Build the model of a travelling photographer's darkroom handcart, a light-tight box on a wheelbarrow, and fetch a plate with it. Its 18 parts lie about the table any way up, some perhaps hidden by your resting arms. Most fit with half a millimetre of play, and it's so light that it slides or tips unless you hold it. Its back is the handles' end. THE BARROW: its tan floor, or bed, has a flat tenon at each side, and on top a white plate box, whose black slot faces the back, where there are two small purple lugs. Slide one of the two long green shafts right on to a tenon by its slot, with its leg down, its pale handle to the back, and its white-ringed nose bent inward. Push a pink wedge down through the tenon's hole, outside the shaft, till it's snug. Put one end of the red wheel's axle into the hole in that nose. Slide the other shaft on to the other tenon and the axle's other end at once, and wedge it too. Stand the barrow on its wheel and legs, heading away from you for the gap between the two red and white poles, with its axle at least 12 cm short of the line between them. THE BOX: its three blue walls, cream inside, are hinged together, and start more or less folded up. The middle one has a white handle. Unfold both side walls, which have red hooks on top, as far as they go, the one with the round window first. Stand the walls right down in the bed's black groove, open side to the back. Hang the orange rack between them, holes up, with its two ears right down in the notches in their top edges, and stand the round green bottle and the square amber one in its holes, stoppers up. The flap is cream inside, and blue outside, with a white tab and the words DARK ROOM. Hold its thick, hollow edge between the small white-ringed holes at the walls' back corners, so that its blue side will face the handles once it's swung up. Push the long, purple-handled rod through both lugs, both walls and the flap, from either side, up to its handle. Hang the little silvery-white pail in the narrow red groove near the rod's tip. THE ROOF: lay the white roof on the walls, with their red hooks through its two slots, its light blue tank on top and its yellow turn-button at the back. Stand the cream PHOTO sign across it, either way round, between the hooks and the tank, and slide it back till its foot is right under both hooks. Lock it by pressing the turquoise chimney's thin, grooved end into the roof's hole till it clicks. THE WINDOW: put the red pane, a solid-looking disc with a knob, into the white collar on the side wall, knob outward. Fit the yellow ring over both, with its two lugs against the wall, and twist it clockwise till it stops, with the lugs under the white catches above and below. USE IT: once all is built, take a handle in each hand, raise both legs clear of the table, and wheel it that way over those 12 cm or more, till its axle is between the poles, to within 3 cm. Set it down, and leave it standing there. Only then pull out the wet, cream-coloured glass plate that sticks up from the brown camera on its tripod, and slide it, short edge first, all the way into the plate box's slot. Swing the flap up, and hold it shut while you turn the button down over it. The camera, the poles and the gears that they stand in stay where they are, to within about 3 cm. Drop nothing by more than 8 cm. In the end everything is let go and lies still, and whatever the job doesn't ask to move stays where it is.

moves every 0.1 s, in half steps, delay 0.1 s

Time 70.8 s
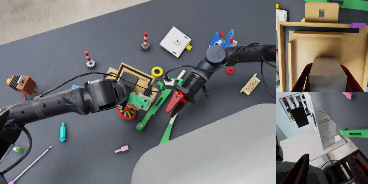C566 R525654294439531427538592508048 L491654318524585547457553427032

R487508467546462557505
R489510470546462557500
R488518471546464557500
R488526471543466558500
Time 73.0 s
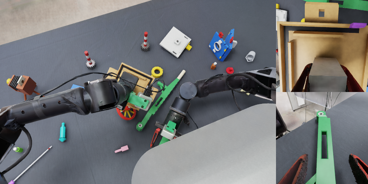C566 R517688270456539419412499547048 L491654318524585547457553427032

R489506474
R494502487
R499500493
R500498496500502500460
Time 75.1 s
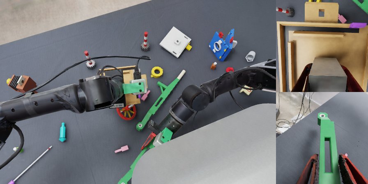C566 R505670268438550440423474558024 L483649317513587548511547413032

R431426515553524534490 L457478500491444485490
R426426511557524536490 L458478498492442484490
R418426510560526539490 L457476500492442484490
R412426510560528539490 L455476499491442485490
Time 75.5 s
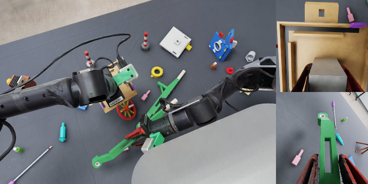C566 R490655276415549482450431552024 L476645316505589545556535425032

R412436505560530539490 L454476501491442485490
R410442503559530541490 L457476500491444485490
R414456500554528537490 L455476499491442485490
R418466506551528534490 L455476499489442485490
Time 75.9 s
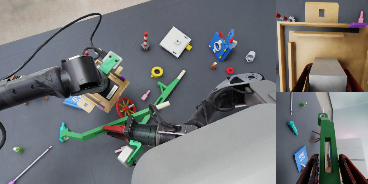C566 R473643281405522520482404522024 L469641315499592539585521452032

R437476501539520526490 L456476497489442485490
R454486497527514519490 L456476497491442485490
R474490496513506510490 L458478498491446485490
R489492496 L460480499491448485490
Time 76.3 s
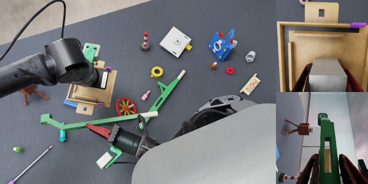C566 R464640282407501536499400500024 L462637315496595531598509485032

R496490500 L468482498493460491490
R496490500 L475486498496472494490
R495492513 L486492497497486497490
R493492527 L490496498
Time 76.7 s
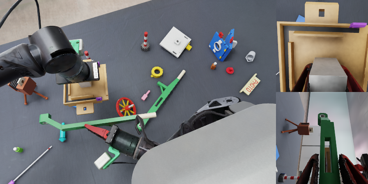C566 R462641282407501538499400499024 L457634315496597526599500513032

R494492530 L494498498
R499496530 L494498498
R500498517 L496498499
R498496510 L494498498
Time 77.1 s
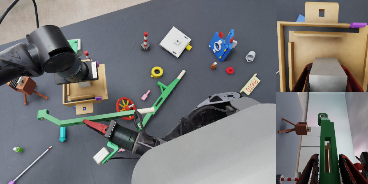C566 R461639285407499536500400499024 L457634315496597525599500515032

R498496506 L496498499
R499496504
R500496504
R500496504
R499496504
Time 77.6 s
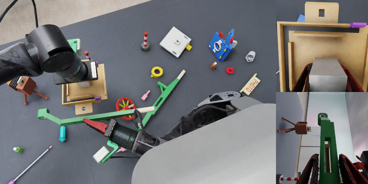C566 R461639286407499537500400499024 L456634315496597525599500515032

hold
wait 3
R503498503
R506498507503500499490
R504500510
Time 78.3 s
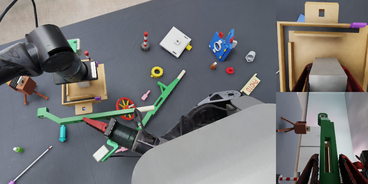C566 R461639286407499537500400498024 L456634315496597525599500515032

R502504512
R500502504
hold
hold
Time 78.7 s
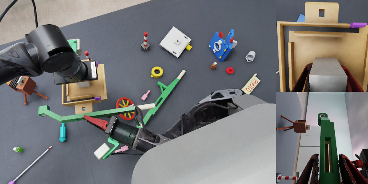C566 R461639288407499536500400497024 L456634315496597525599500515032

hold
R501500503
hold
R500500504
R500502506
R499502513
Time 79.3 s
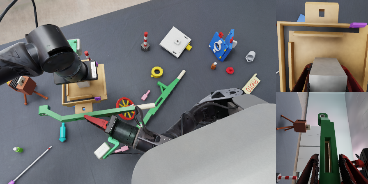C566 R462639288407499537500400497024 L456634315496597525599500515032

R498502516
R498500521
R498500525
R498502532
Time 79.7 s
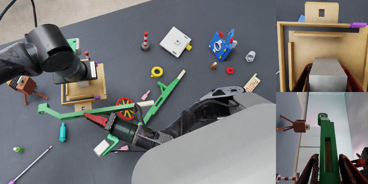C566 R461639290407499536500400498024 L456634315496597525599500516032

R497502533
R498502525
R499502523
R500502517
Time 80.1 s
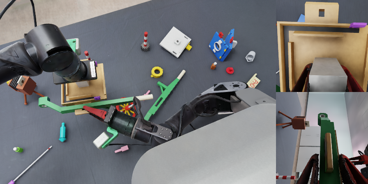C566 R460639295407499536500400497024 L456634315496597525599500516032

R498502514
R501502509
R501502507
R501502507
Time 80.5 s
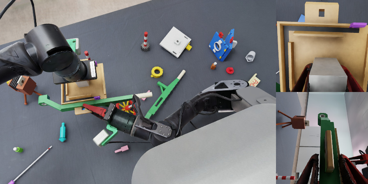C566 R460639297407499536500400497024 L456634315496597525599500516032

R502502505
R502502505
R500502504
R500502504
R500502504
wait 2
R502500501
R503500499
R503500499499502497516
R503500499498502499516
R501496498500500500513
R497498490 L497498503
R497498490 L497498503
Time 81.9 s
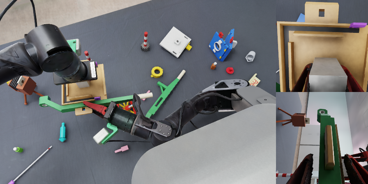C566 R460639298407499537500400497038 L456634315496597525599500516032

R499498491
R499500493
R498500495
hold
R522500489
R542502482
R555488481497502503500
R557476482493506506500
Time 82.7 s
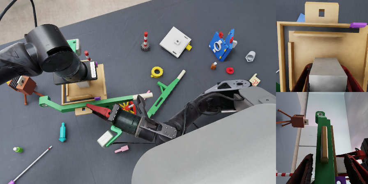C566 R465638295407499536500400497038 L456634315496597525599500516032

R549436502490512509500
R542408524485516509500
R539398563497520503500
R539404591509524495500
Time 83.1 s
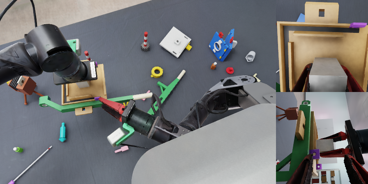C566 R474626297411498545504400504038 L456634315496597525599500516032

R528420619521530485505
R513426628532528480505
R504458633533526466500
R504490640528528451500
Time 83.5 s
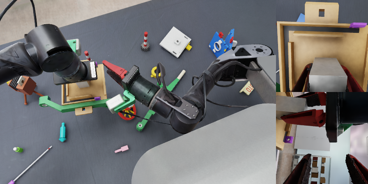C566 R478612318420501560491401490042 L456634315496597525599500516032

R509538618508524447500
R512574593491520447500
R520610562474516453500
R525630540463514459500
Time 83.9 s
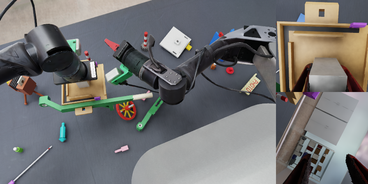C566 R480622340434527570453412490043 L456634315496597525599500516032

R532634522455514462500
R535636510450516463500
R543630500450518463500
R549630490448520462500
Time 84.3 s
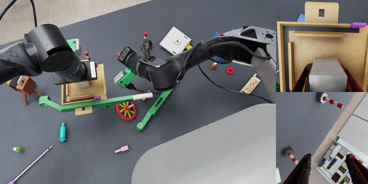C566 R487649345455565561431431523043 L456634315496597525599500516032

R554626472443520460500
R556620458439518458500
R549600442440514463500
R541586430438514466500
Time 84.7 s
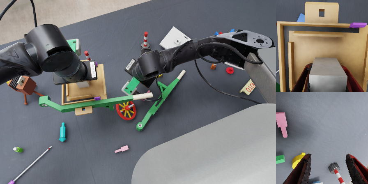C566 R499674339484594531421469553043 L456634315496597525599500516032

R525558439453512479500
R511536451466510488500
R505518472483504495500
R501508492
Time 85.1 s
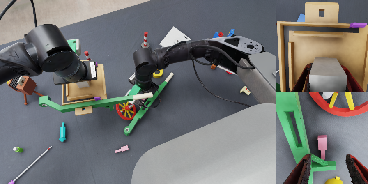C566 R504684328499600502423498564043 L456634315496597525599500516032

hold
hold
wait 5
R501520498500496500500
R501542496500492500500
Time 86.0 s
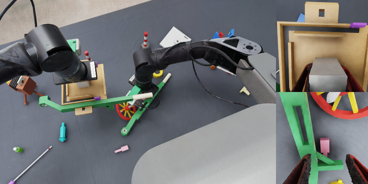C566 R504686327500600501423499563043 L456634315496597525599500516032

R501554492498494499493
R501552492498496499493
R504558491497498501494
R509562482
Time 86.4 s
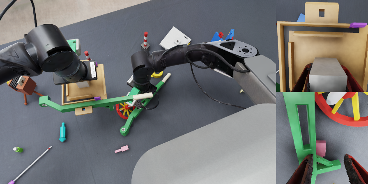C566 R502688329499600504419497558037 L456634315496597525599500516032

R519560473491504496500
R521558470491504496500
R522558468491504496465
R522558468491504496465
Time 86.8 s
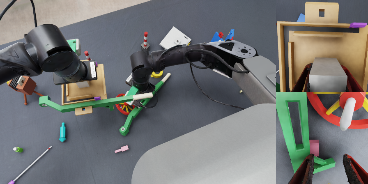C566 R501690330498600505419496558028 L456634315496597525599500516032

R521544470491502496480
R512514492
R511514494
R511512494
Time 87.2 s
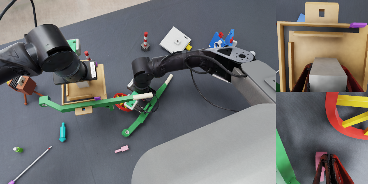C566 R502695327499600503419498558000 L456634315496597525599500516032

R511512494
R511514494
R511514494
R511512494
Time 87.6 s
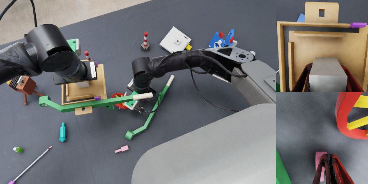C566 R502695327499600503419498558000 L456634315496597525599500516032

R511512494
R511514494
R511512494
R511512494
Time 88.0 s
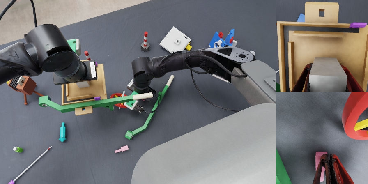C566 R502695327499600503419498558000 L456634315496597525599500516032

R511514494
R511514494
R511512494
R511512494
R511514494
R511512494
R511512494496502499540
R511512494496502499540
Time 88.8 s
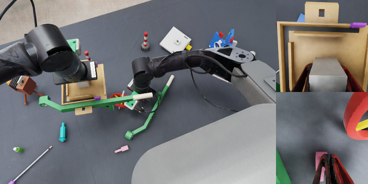C566 R502694327498600502419497558005 L456634315496597525599500516032

R514514493497502497535
R514514493497502497516
R512514492497502497505
R512514492
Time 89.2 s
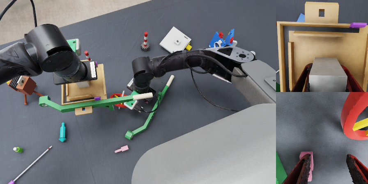C566 R502694327498600502419497559044 L456634315496597525599500516032

R512514492
R512514492
R514492493
R515472495
R510452502
R498434510
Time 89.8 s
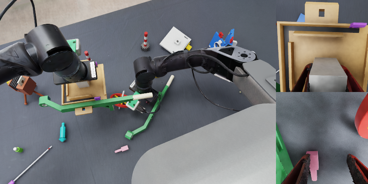C566 R505694325501600499420502560045 L456634315496597525599500516032

R492438514
R492452514
R496472509
R495482507
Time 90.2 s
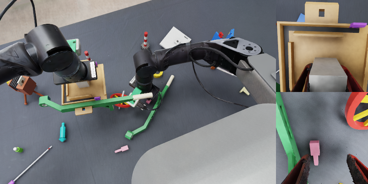C566 R505686326501600499420501560045 L456634315496597525599500516032

R497486507
R494486509
R495486507
R495486507
R496492505
R498494506
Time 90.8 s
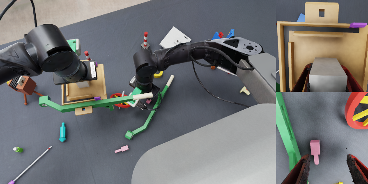C566 R505685326501600500420501560045 L456634315496597525599500516032

R499496504
R499496502
hold
hold
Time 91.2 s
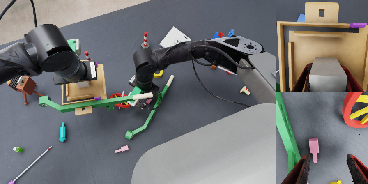C566 R504684326500600500420500560045 L456634315496597525599500516032

hold
hold
R515506491497498497486
R526512483493494495486
R528512483493494495489
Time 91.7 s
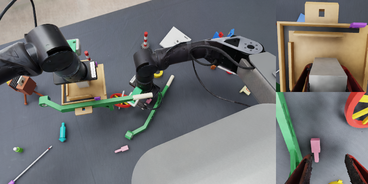C566 R506684326501600500419501559037 L456634315496597525599500516032

R524510488495494496495
R515508491
R507506494
R501502496
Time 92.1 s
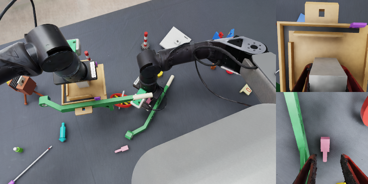C566 R509685324503600498418504557029 L456634315496597525599500516032

R501502496
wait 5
R499522502502500501500
R499544502503500503500
R499556497
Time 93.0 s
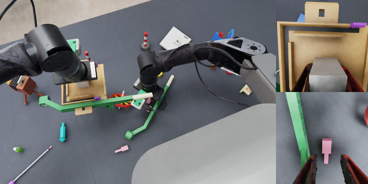C566 R509687323503600498417504556029 L456634315496597525599500516032

R499552497
R498536499
R496522499
R494510500
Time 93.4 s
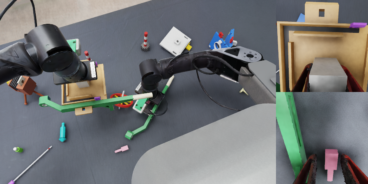C566 R511696323503600497417504556029 L456634315496597525599500516032

R493504501
R493500501502500501472
R493500501502500501472
R494500500502500501486
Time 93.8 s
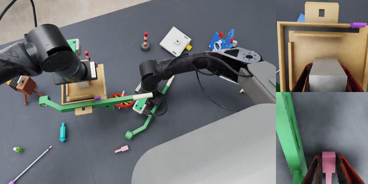C566 R511697323503600498417504556016 L456634315496597525599500516032

R494500500501500503486
R496500499500500500486
hold
hold
hold
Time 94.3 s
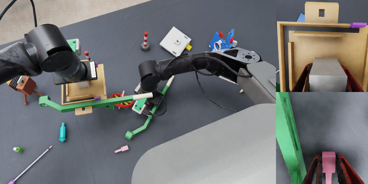C566 R510697323503600498417503556015 L456634315496597525599500516032

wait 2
R502476501
R504454500
R496448488498500514490
R488450487497500525490
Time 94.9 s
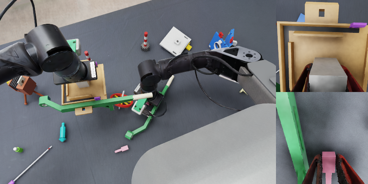C566 R510695321503600497417504556015 L456634315496597525599500516032

R486474471489500539490
R481492462485500548490
R487498458482500551490 L497490514501510513490
R490502455478500549490 L491480527500520526490
